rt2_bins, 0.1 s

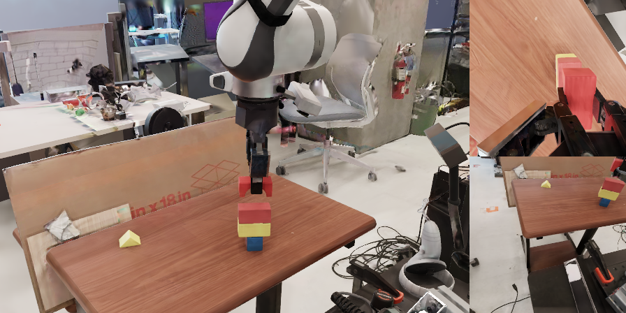R 508 2 137, 0 0 -100, -81 58 -1, 30. Camera -55 485 484, 74 -57 -37, -61 -79 0

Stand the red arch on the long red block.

0 128 128 127 128 128 128 254
